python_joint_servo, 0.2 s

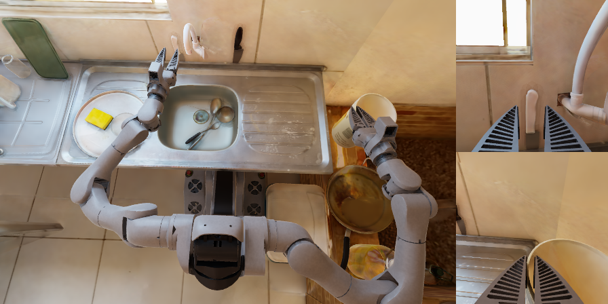R joints -154 -53 99 -131 96 -51 1, 455 -479 592, 92 8 -39, 9 -100 1, 12. L joints 61 63 21 -124 -74 21 37, 725 243 555, 99 -10 -9, -10 -99 0, 44. Camera -16 -23 1402, 34 1 -94, 4 -100 0
right.servo_j([-2.680, -0.919, 1.728, -2.280, 1.672, -0.883, 0.025])
right.gripper.move(0.012)
left.servo_j([1.073, 1.092, 0.368, -2.170, -1.291, 0.370, 0.641])
left.gripper.move(0.044)

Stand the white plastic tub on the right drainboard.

right.servo_j([-2.683, -1.035, 1.696, -2.289, 1.696, -0.853, 0.014])
right.gripper.move(0.000)
